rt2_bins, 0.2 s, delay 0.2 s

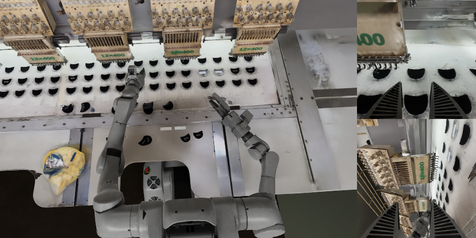R 534 -184 149, 82 58 4, 0 8 -100, 65. L 801 225 38, 83 -1 -56, -1 -100 0, 60. Camera 32 26 1214, 35 -2 -94, -6 -100 0

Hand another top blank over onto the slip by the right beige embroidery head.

0 128 128 128 128 128 128 114 124 129 131 128 127 129 107
